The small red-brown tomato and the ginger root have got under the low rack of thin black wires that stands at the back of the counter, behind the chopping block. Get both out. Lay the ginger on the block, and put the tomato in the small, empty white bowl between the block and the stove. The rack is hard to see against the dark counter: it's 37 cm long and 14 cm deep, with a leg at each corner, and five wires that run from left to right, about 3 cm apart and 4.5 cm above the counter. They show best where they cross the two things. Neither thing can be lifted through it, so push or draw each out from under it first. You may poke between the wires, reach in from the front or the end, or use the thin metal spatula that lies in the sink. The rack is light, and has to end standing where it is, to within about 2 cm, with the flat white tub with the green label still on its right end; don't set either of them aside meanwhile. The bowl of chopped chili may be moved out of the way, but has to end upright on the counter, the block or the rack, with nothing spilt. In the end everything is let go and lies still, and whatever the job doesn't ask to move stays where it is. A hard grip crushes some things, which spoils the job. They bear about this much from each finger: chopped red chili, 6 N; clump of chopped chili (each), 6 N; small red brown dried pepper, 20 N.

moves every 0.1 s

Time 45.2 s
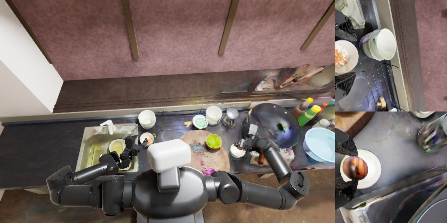C556 R625808385512595530592501461048e628715291 L448791398527546584595499469062e369723295

R504507499
R503506499499501500500
R503505500
R502504500
R503505500499501500500
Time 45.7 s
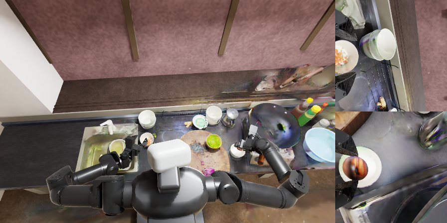C556 R626810385512595529592500460048e628715292 L448791398527546584595499469062e369723295

R503504500
R501502500
hold
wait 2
R499515503
R497529506
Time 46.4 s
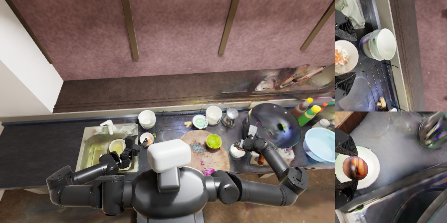C556 R626815386512595529591501459048e628712296 L448791398527546584595499469062e369723295

R498528501
R501521499
R502517502
R503518502
R504519500
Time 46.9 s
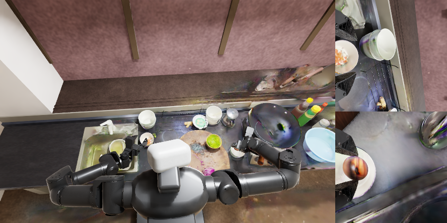C556 R626824390512595530591502459048e628702310 L448791398527546584595499469062e369723295

R505514493497499498514
R502508491497499499508
R501502497499500500505
hold
hold
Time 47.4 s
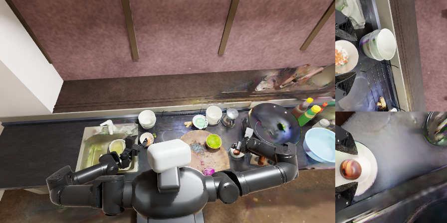C556 R627827388513595528591500459056e627700314 L448791398527546584595499469062e369723295

hold
R499485494
R497482494
R488469506504501503500
R493454508503500501500
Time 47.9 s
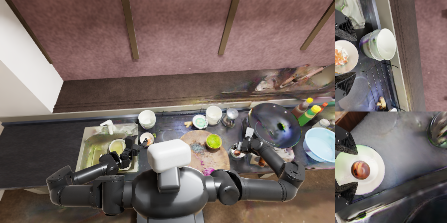C556 R625819384512596526592499460056e628712299 L448791398527546584595499469062e369723295

R500449510504502500500
R499450512
R499453511
R500472508
R500491504
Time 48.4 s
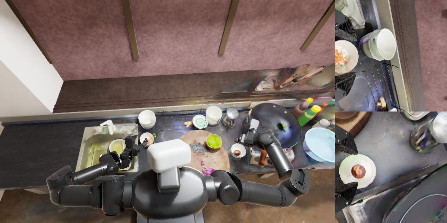C556 R625799388513595528591500459056e628713295 L448791398527546584595499469062e369723295

hold
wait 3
R488496508499492499500
R476493517498485497500
R483492515499489497500
R482494513499488497500
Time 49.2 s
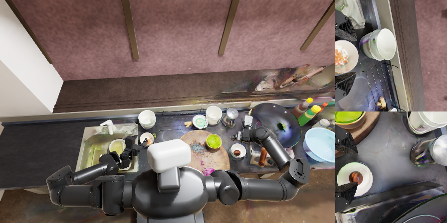C556 R618797393511595528597497474056e629706303 L448791398527546584595499469062e369723295

R475494516499484497500
R482494514500488497500
R483495513499489497500
R477496516498485496500
R483495513499489496500
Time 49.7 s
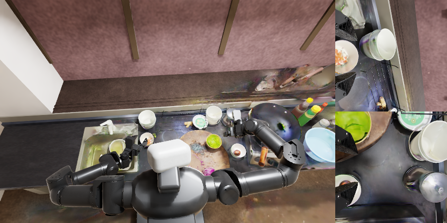C556 R606793401508595529600492498056e626694316 L448791398527546584595499469062e369723295

R483499511499488496500
R475499515498484496500
R472497518499481494500
R474499518500481494500
R473502516499482494500
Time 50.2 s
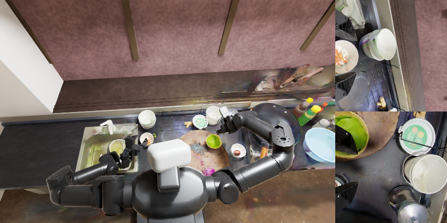C556 R593792409507595530595484528056e618684331 L448791398527546584595499469062e369723295

R472501517499482494500
R472501517500481494500
R473502517500481494500
R472503517499482494500
R472502518499482494500
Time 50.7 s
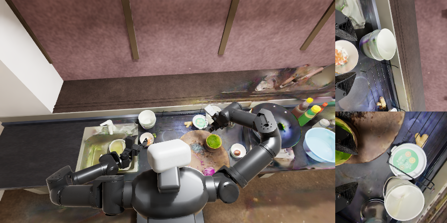C556 R579793418507595531578475558056e606678345 L448791398527546584595499469062e369723295

R472501518500481494500
R472502517500481494500
R471502517500482494500
R471502518500482494500
R471502517499481494500
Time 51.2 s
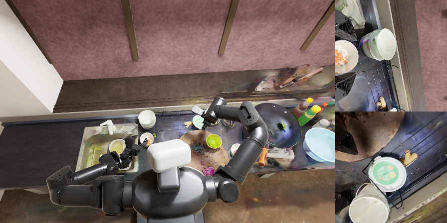C556 R564794427506594533551469580056e592676355 L448791398527546584595499469062e369723295

R472502517499481494500
R473503517500482494500
R474505516500482494500
R475509515499482495500
R476511515499483495500
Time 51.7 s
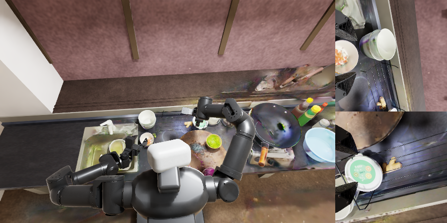C556 R550796436504594534518466592056e579677362 L448791398527546584595499469062e369723295

R477517514496486496500
R476522513493489499500
R484518511495494500500e486522509
R487520510496494499500e488526508
R481524510495492500500
